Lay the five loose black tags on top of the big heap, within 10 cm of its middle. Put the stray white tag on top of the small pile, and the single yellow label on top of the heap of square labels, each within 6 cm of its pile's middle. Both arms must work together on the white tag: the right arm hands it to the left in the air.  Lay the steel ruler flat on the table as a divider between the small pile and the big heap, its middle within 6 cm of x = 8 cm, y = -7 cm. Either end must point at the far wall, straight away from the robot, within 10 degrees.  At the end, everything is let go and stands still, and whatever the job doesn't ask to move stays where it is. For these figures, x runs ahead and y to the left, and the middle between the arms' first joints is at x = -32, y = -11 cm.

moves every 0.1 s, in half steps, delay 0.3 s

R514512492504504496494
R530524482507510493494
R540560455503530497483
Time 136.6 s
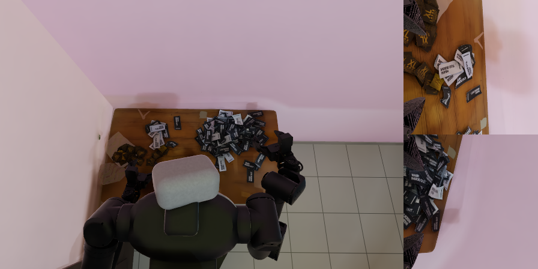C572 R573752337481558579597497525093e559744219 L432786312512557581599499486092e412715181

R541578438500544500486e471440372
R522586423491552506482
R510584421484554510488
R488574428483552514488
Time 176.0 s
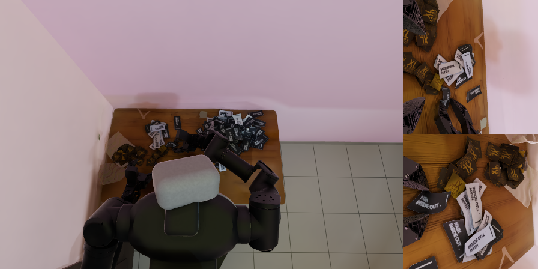C572 R460812336432572513519501598038e563738273 L432786312512557581599499486092e412715181

R596452524503522503490
R628488523500530500490
R624490524501530501490e556500429
R628496523500530500490e549498427
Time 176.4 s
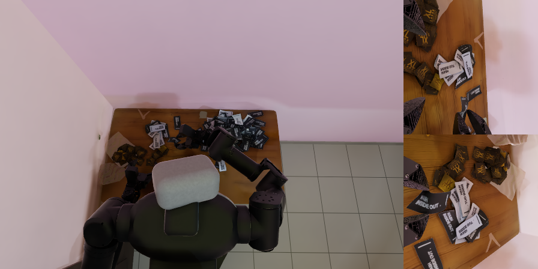C572 R465795338432572516523500597038e570736272 L432786312512557581599499486092e412715181

R627496522500530500490
R630494525500530500490
R628494523501530501490
R631494526501530501490
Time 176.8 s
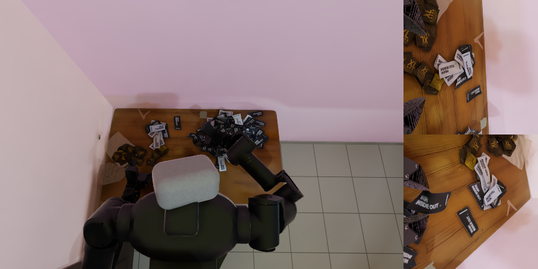C572 R491794343437572530543500590038e582735259 L432786312512557581599499486092e412715181

R631496523500530500490
R631496526501532499490e513494451
R633498525500532500490e506498452
R620504520499528501490
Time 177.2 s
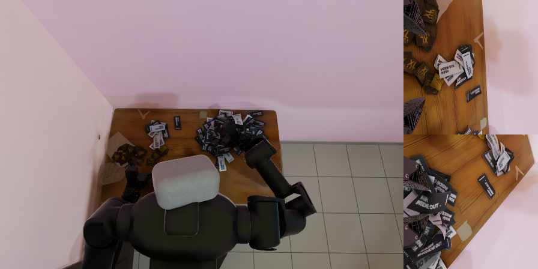C572 R520794348446572543563501578038e591732247 L432786312512557581599499486092e412715181

R611510520501526501490
R566522511501516501490
R530536505500508500490
R503524500500502500518
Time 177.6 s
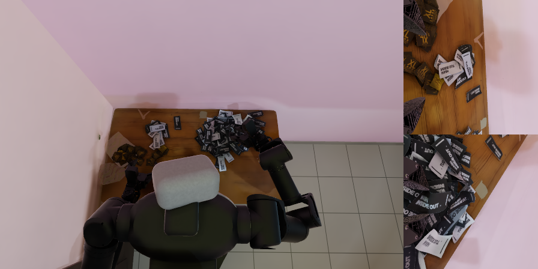C572 R543794352455572553576500565037e593730240 L432786312512557581599499486092e412715181

R500508500500500500518
R499496504501500501515
R497498503500500500506
hold
